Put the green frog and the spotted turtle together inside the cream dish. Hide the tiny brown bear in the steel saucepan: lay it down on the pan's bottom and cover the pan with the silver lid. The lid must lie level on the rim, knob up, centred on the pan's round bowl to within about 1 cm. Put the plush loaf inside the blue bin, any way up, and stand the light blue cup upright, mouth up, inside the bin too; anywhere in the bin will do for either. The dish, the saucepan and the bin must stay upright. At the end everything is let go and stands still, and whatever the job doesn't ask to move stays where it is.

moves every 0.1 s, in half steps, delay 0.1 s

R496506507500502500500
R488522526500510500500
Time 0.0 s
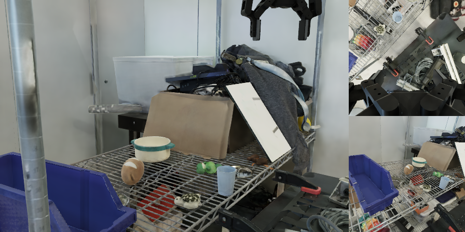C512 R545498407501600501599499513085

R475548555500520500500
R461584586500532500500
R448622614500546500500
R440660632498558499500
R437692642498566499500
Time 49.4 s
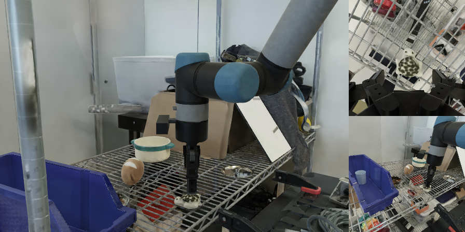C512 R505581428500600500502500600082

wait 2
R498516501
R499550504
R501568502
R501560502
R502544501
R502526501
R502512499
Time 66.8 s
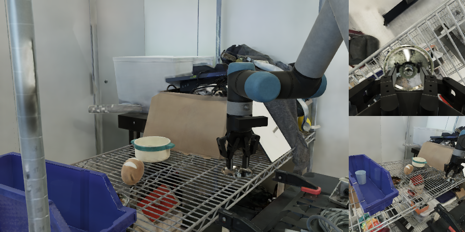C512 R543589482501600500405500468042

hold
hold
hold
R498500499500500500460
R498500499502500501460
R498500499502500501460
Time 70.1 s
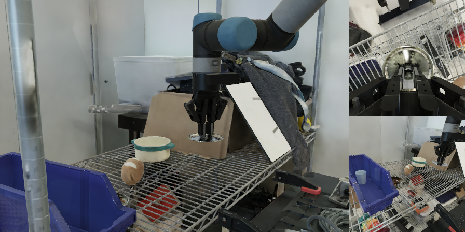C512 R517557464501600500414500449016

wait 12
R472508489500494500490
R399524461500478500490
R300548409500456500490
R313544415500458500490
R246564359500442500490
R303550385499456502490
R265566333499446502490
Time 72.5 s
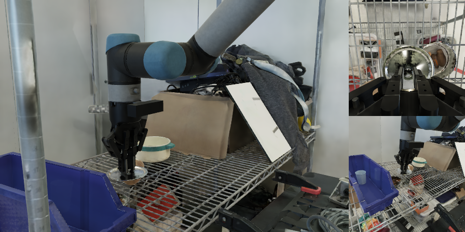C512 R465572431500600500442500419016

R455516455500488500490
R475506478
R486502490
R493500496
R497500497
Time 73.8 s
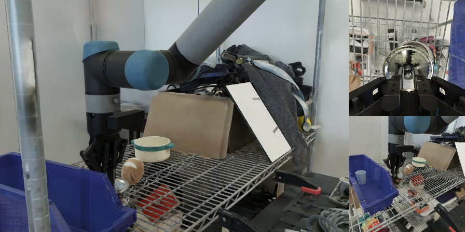C512 R457576422500600500448500415016

R505536478
R504522487
R502512492
R502506494
R501504496
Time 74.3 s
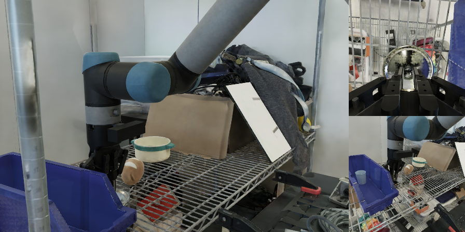C512 R457581419500600500448500415016

hold
hold
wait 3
R499498502500500500520
R499498502500500500520
R500498500500500500520
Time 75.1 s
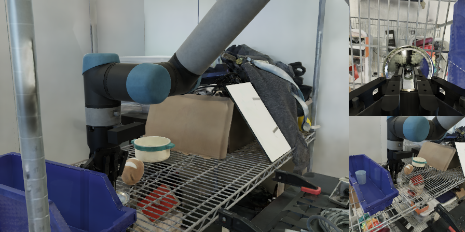C512 R458582419500600500448500415016

R500498500500500500520
R501472504500504500516
R500446506499506498500
R505414533496518493536
R507388559491530489536
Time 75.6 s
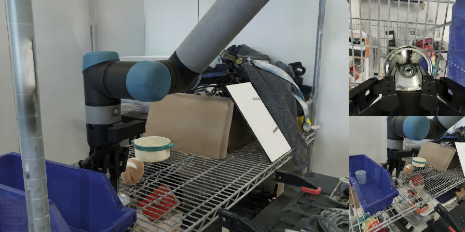C512 R458580419501600499447500415036

R509390578491534487536
R511398587490534486536
R508424569492526491526
R506448550495516494512
R503468530499510498500
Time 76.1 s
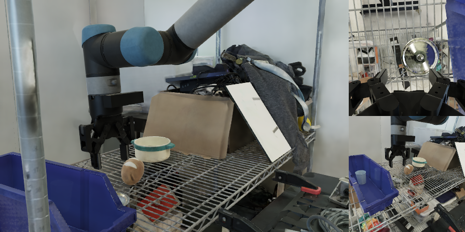C512 R459565429507600493434500425072

R501480517
R500488508
R498490506
R499492504
R499494502
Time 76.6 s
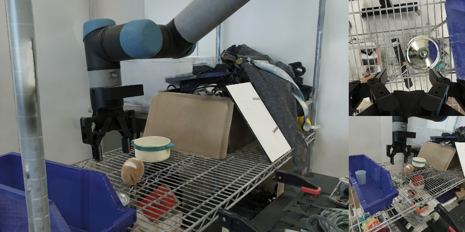C512 R459563431508599493432500426072

hold
hold
hold
hold
hold
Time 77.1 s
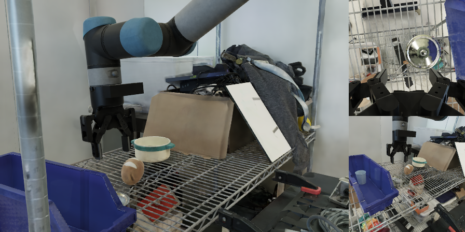C512 R459562431508599493432500426072

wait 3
R498504506498502499500
R494508527494510498500
R487512561487522496500
R485520598480538492500
R486528634472552489500
R492536663467566486500
R501542680461574484500
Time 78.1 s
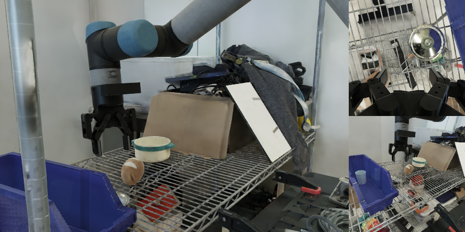C512 R457564442509599485423497436072

R515544689460580481500
R528546687458582481500
R540544676460578481500
R547542655462572482500
R547536625467562484500
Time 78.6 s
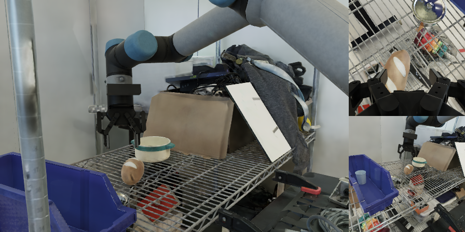C512 R460570472506592460403496476072

R539528591475546486500
R528522559484530491500
R517514532489518495500
R509512517495510496500
R506508508
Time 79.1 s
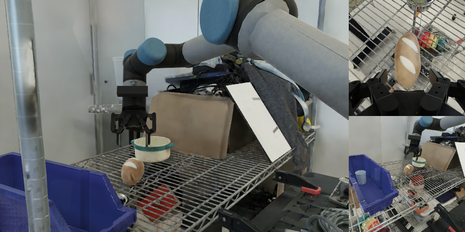C512 R465573483502587451400500495072

R503508503
R502506501
R502506501
R500504500
hold
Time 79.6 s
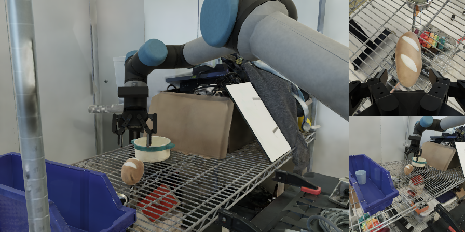C512 R465574483502587450400500497072

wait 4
R499530502
R499588504499504502500
R499618504
R499606502
R500578500
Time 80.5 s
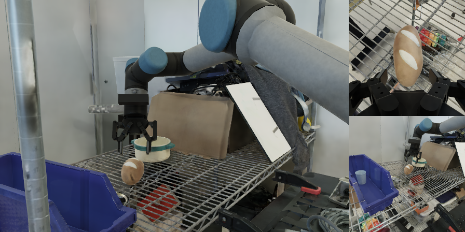C512 R465581483501587450400500498072

R502546499
R502524499
R502514499
R502506499
R500502500
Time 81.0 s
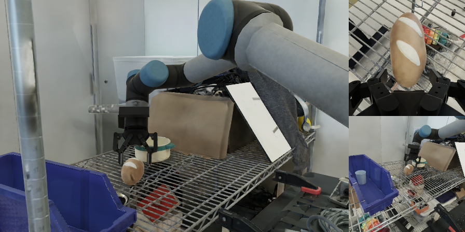C512 R465589483500586450400500499072

hold
hold
R500496500
R500496500
R500496500
R499496502
R499496502
R499496502
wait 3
R500500500500500500460
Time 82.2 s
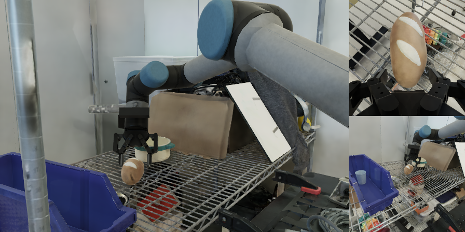C512 R465589483501586450400500499072

R500500500500500500460
R500500500500500500460
hold
R500500500500500500460
R500500500500500500460
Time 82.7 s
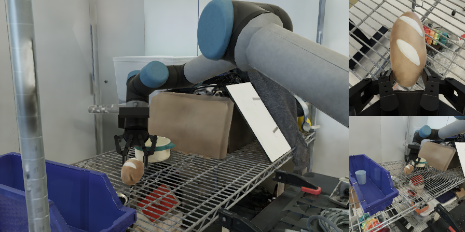C512 R465589483501586450400500499046

R500500500500500500460
R500500500500500500460
R500500500500500500460
hold
R500484500
R500468500
R500438500
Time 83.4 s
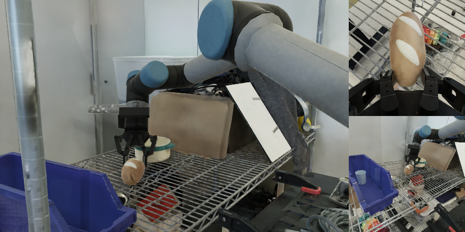C512 R465589483501586449400500499044

R500412500
R500382500
R500360500
R500342500
R500330500
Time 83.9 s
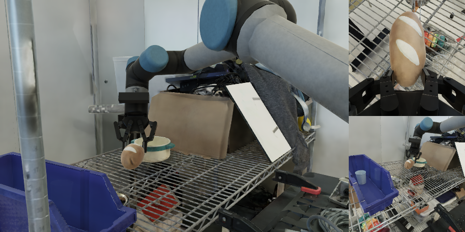C512 R465576483501586449400500499044

R498330487504514499490
R496334472509526499490
R495354448511536499490
R495376429513542498490
R496406425511538499490
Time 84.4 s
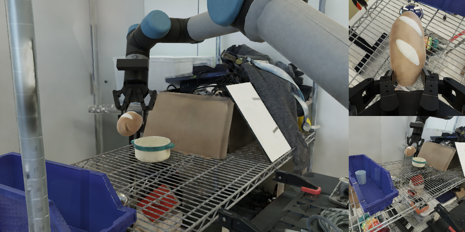C512 R465551481497588452400500507044

R495428427509532499490
R498454447506522500490
R497472463504514499490
R498486479502508501490
R498494487
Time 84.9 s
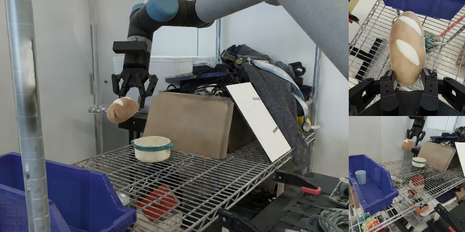C512 R464541472490590457403500522044

R499498491
R498498493
R497500495
hold
hold
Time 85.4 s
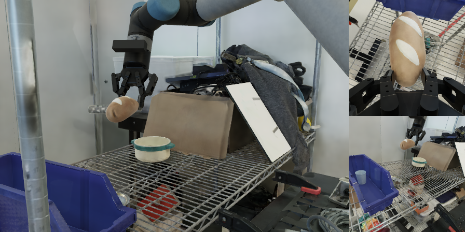C512 R464540471490590457403500524044

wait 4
R500500500
R497500495501502498490
R495500488502506494490
R491498476501510490490
R487498467502516488490
R483496455503522484490
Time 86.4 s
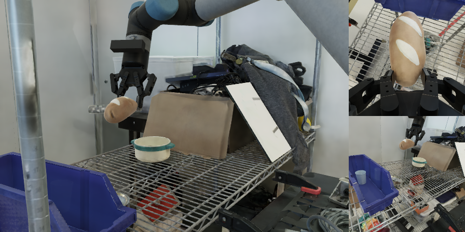C512 R463540469491590458404502526044

R480496444504526480490
R477496432505532478490
R475496423506536475490
R474494415506540473490
R474494406507544471490
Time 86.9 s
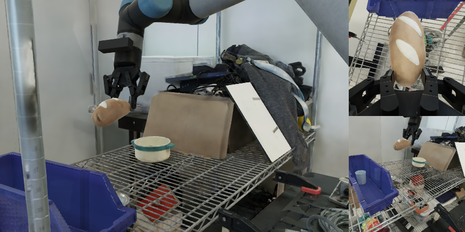C512 R460540461494592461409511539044

R475494398507548471490
R477494392509552469490
R478494387511554470490
R480496383514558469490
R481496377514560469490
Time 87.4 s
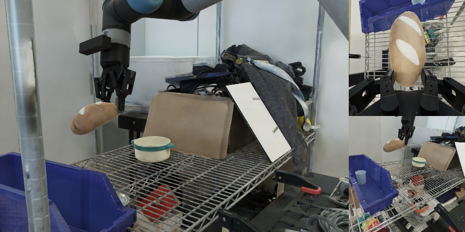C512 R456539446499594465424522561044

R484496374516562469490
R489496371517564472490
R492496370519566472490
R496496371518566474490
R500496370520566477490
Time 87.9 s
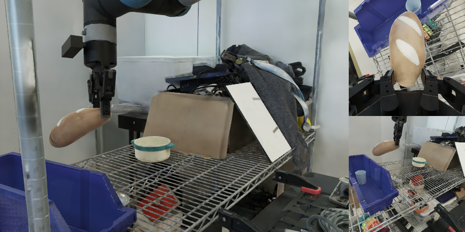C512 R454538427504596473452526584043

R504498371519568479490
R509498375520566481490
R512498378520566481490
R516498381522566484490
R518500386521564486490
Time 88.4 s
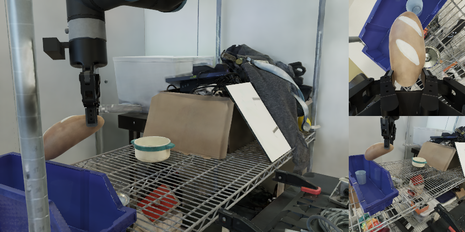C512 R454538408507598481486520597043

R519500391521562488490
R522500396519560491490
R524500403517556493490
R523500411516552495490
R523500419516548496490
